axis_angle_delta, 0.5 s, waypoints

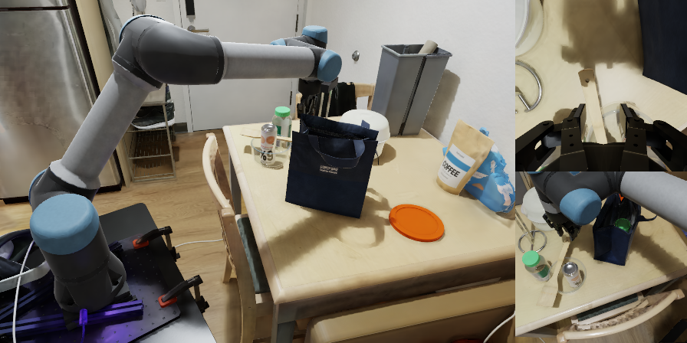R 767 154 176, 1 -1 -100, -89 -45 0, 40. Camera 55 -607 675, 46 68 -57, 84 -55 2

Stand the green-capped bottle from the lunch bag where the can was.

position: -3.2 -6.9 13.4; rotation: 0.01 -0.07 -1.00 29.4; gripper: 4.0
